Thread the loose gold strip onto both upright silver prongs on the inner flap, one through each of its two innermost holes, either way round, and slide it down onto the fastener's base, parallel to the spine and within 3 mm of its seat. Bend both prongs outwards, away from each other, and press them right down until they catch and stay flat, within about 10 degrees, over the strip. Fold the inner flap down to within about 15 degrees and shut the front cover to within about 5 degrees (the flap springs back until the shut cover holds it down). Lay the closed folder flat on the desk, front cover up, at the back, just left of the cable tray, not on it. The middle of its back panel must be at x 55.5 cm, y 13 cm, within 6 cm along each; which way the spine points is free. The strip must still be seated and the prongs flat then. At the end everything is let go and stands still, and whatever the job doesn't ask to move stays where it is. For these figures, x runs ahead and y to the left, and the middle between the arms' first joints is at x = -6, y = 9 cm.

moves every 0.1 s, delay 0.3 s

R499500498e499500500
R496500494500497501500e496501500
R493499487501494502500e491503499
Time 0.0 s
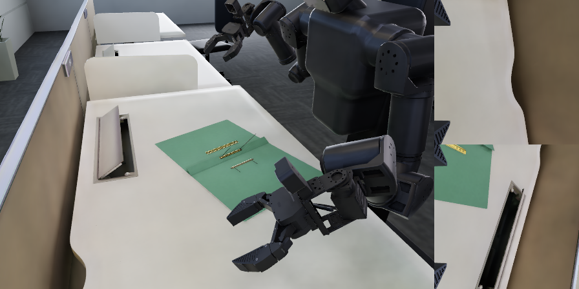C530 R490587563440559446432498574108e587600581 L501621357418556493493503600108e609619409

R489498480501491503500e486504499
R486497472501487505500e482505498
R484496466502484506500e479506497
R483495460502482507500e474505497
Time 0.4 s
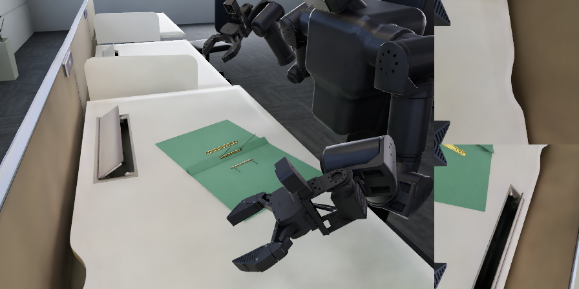C530 R488587559443559443427496568108e584601580 L501621357418556493493503600108e609619409

R483493454503480508500e471505497
R485492449504478509500e468504495
R487492444505476511500e466503494
R490492440505475512500e465502493
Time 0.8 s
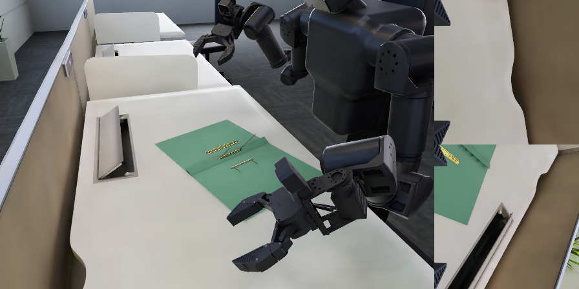C530 R482585543453556432414486548108e575603579 L501621357418556493493503600108e609619409

R494492437506473512500e462500493
R498492436507472514500e460497493
R503494436509471515500e460495493
R508497437510471515500e460492493
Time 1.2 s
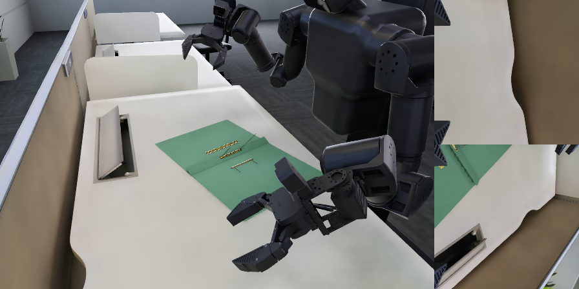C530 R478582520470555422406468514108e561604577 L501621357418556493493503600108e609619409

R513500439510470516500e461490492
R518504444511470517500e463488492
R521510449512471517500e464486493
R523515455513471517500e465484493
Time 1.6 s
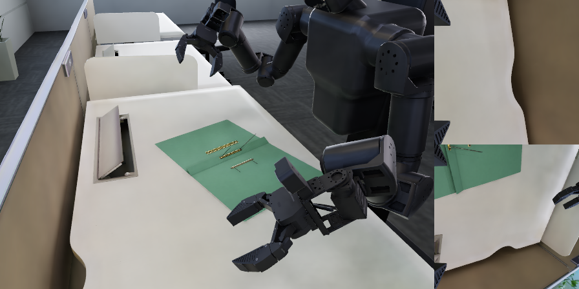C530 R482580495490561422419449471108e546601574 L501621357418556493493503600108e609619409

R524520462514471516500e466482494
R523524471514471516500e468480494
R522529479515472515500e471479496
R520533487515474515500e474479497
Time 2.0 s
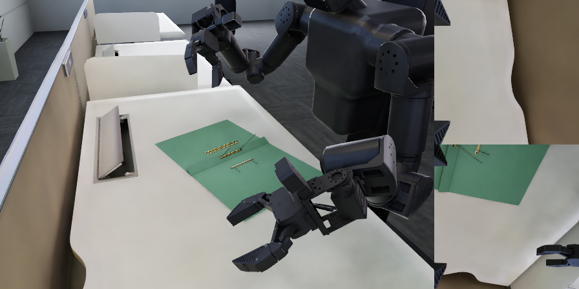C530 R491586476504574433453442434108e533595572 L501621357418556493493503600108e609619409

R517535495515475514500e477478498
R514536503515476513500e480478499
R511537510515477512500e482478499
R508536516515479510500e484479500
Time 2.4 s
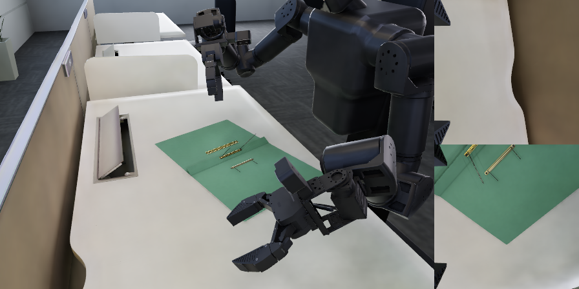C530 R500599470509587452495452412108e522587570 L501621357418556493493503600108e609619409

R504535521515481509500e486480501
R501532525514482508500e488481502
R499529527513483507500e490482502
R497526528512486506500e492484503
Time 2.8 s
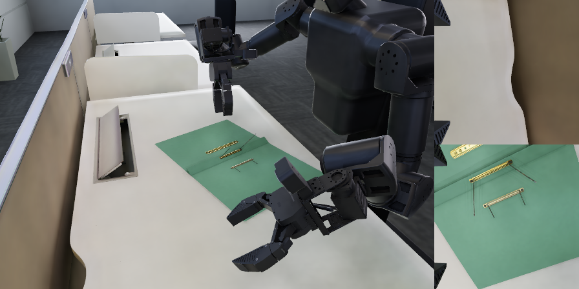C530 R504613476507596473529472408108e516580570 L501621357418556493493503600108e609619409

R496522527510488504500e494486503
R496518526509489503500e495488503
R496515523508491503500e496489503
R497512519506494502500e497491502
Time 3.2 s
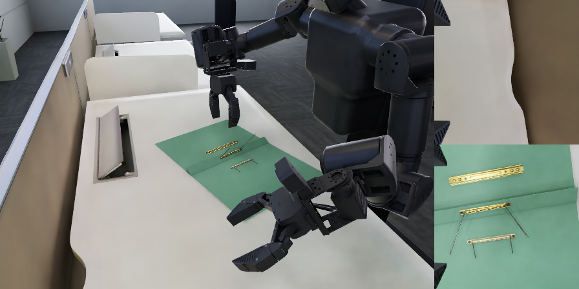C530 R504624487503599490550490414108e513573571 L501621357418556493493503600108e609619409

R497508514505496502500e498494502
R497504508503497501500e499497501
R498502503e499498500
hold
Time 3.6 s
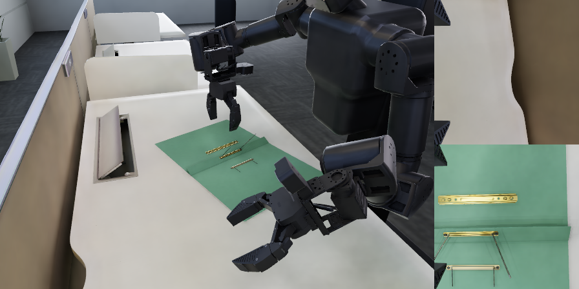C530 R503629494500600499559499419108e512570572 L501621357418556493493503600108e609619409

hold
hold
hold
R500505504500500500460
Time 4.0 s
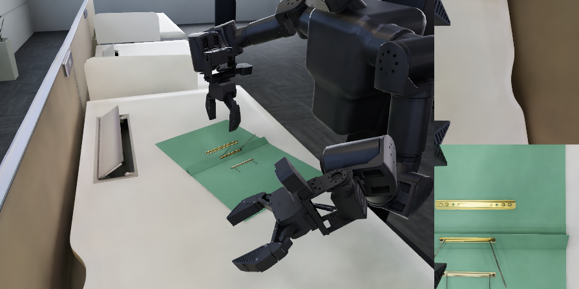C530 R502630495500600500560500420108e511569572 L501621357418556493493503600108e609619409

R501509508500500500460
R501512510500501500460
R502512509500500500469e501487510
R502508507500500500486e497483507
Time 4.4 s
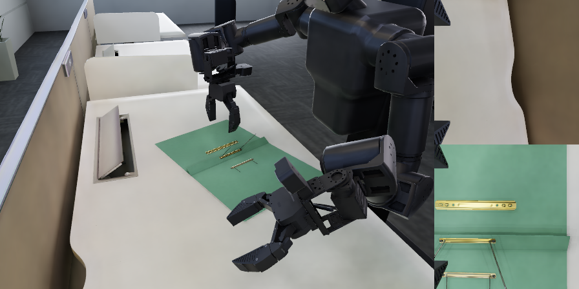C530 R502631496500600500560500420089e512568573 L501621357418556493493503600108e609619409

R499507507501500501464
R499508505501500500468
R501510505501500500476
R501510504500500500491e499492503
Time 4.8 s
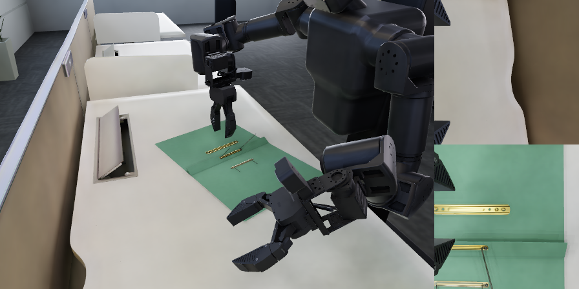C530 R502635499499600499560500420053e512566576 L501621357418556493493503600108e609619409

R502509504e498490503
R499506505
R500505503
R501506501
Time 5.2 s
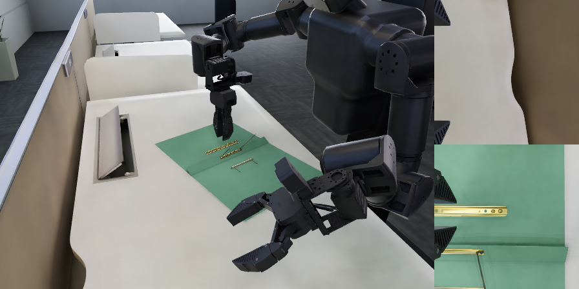C530 R503639500500600500560500420028e512565577 L501621357418556493493503600108e609619409

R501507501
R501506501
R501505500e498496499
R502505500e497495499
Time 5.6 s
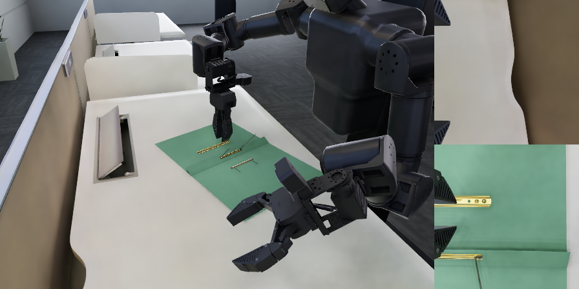C530 R502641501499600500560500420028e512564577 L501621357418556493493503600108e609619409

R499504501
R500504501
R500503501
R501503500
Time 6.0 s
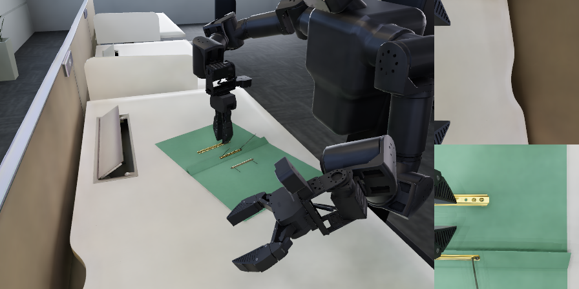C530 R503643501500600500560500420028e512563577 L501621357418556493493503600108e609619409

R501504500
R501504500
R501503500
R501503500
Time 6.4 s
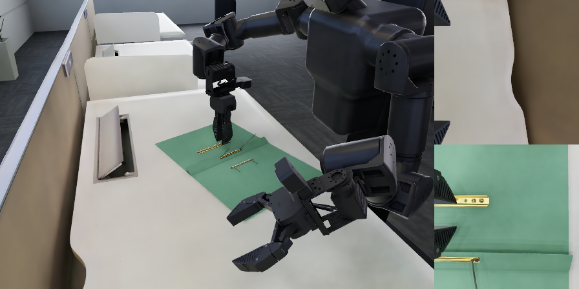C530 R502644501499600500560500420028e512563577 L501621357418556493493503600108e609619409

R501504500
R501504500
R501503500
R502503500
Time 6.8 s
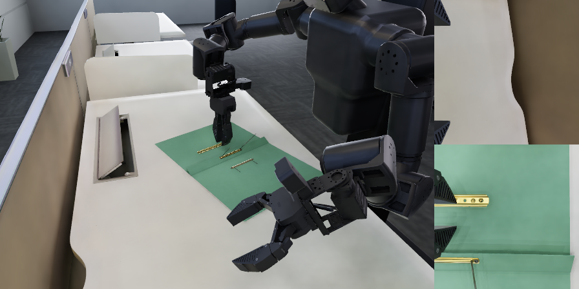C530 R502645501499600500560500420028e512563577 L501621357418556493493503600108e609619409

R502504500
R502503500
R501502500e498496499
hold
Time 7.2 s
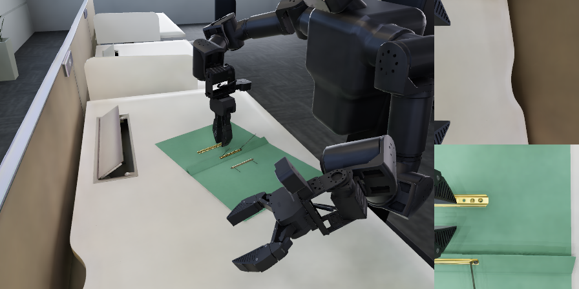C530 R502646501499600500560500420028e512564577 L501621357418556493493503600108e609619409

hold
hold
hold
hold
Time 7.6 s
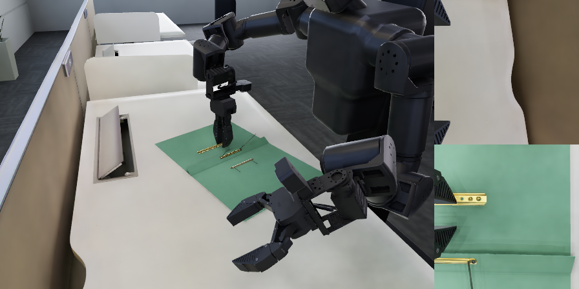C530 R503646501500600500560500420028e511563576 L501621357418556493493503600108e609619409

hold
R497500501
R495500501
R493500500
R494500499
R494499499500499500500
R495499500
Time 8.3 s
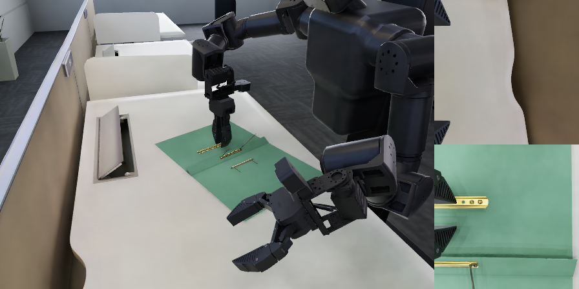C530 R501647501500600500560500420028e511563576 L501621357418556493493503600108e609619409

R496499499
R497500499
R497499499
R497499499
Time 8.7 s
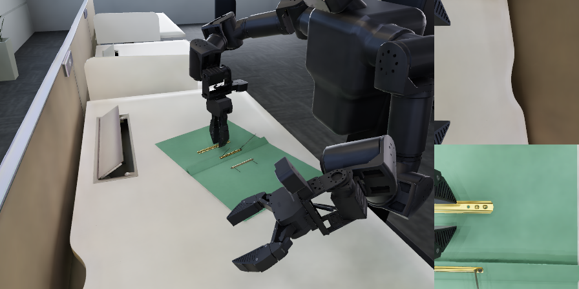C530 R499647502500600500560500420028e511563575 L501621357418556493493503600108e609619409

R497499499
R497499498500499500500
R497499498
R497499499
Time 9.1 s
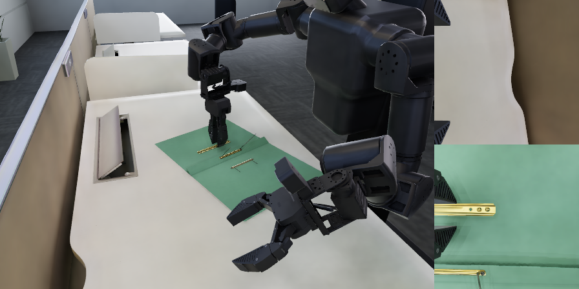C530 R498647502500600500560500420028e510563575 L501621357418556493493503600108e609619409

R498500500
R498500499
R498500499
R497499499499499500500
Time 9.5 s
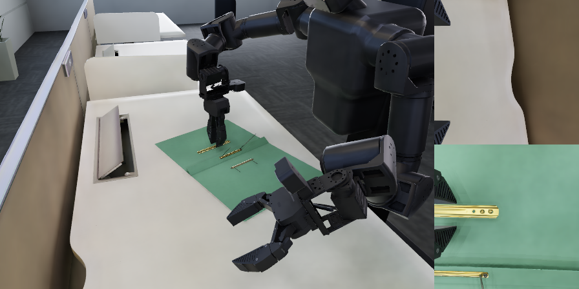C530 R497646502500600501561501421028e510563574 L501621357418556493493503600108e609619409

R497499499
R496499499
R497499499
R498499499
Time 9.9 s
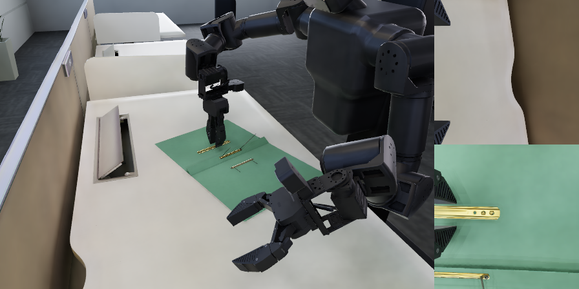C530 R496647502500600500561500421028e510562574 L501621357418556493493503600108e609619409

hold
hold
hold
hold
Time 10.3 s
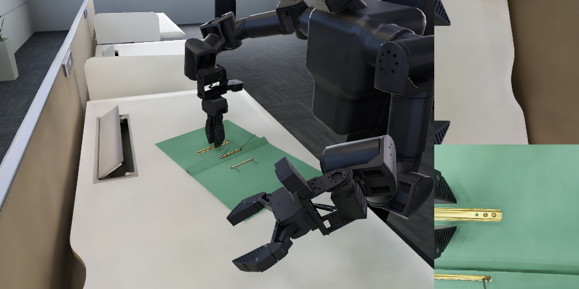C530 R495646502500600500561500421028e510562574 L501621357418556493493503600108e609619409

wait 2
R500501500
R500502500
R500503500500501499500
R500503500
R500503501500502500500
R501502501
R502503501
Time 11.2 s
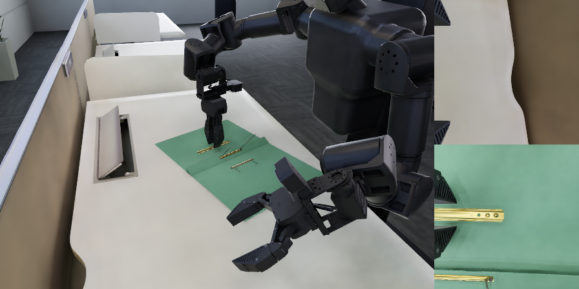C530 R495647502500600500561500421028e510563574 L501621357418556493493503600108e609619409

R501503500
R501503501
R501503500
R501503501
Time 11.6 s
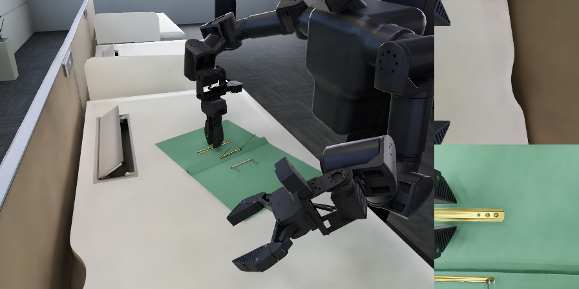C530 R495648502499600499560500420028e510563574 L501621357418556493493503600108e609619409

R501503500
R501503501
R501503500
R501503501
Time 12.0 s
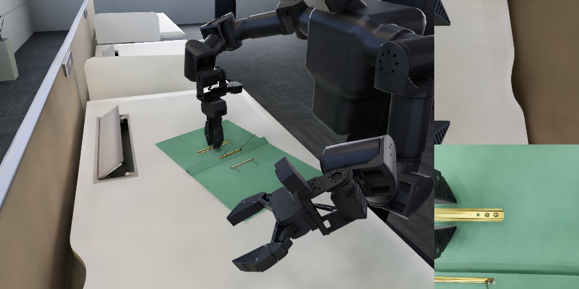C530 R495648502499600499560500420028e510563574 L501621357418556493493503600108e609619409

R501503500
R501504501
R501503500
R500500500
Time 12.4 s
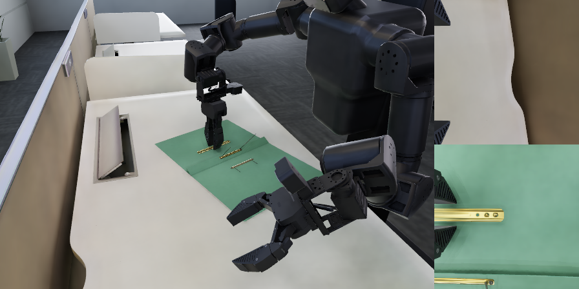C530 R495649502499600499560500420028e510563574 L501621357418556493493503600108e609619409

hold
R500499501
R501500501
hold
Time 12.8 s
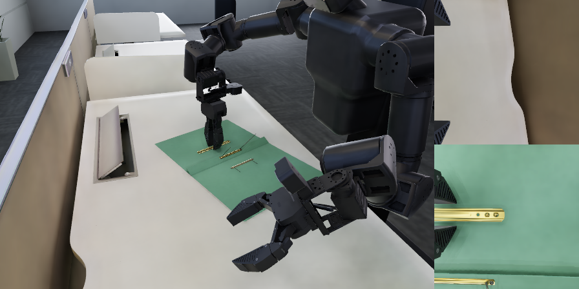C530 R494649501499600499560500420028e510563574 L501621357418556493493503600108e609619409

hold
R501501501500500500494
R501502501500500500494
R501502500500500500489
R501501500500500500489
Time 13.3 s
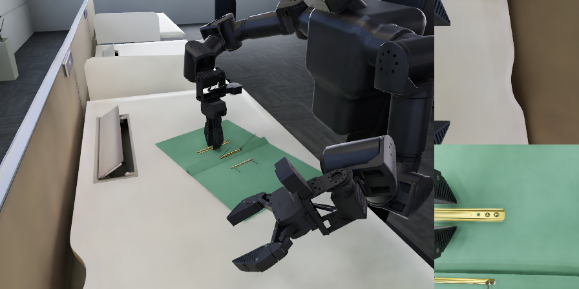C530 R494649501499600499560500420027e510563574 L501621357418556493493503600108e609619409

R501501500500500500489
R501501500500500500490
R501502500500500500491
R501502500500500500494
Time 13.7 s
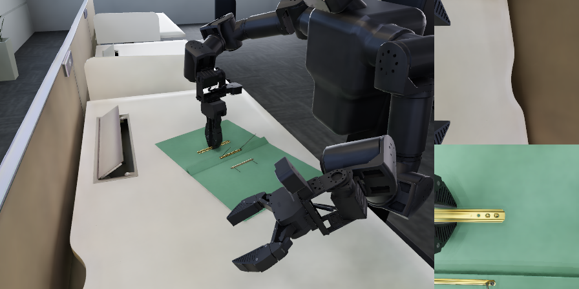C530 R494649502499600499560500420016e510563574 L501621357418556493493503600108e609619409

R501501500500500500494
R501501500500500500504
R501484500
R502467500
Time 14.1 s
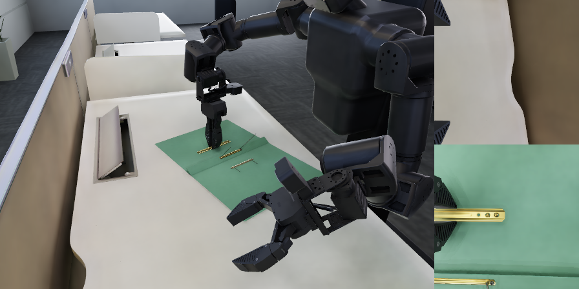C530 R494649501499600499560500420016e510563574 L501621357418556493493503600108e609619409

R504458495503498504500
R508459491505496508500
R518464485507494510500
R521469483509494512500
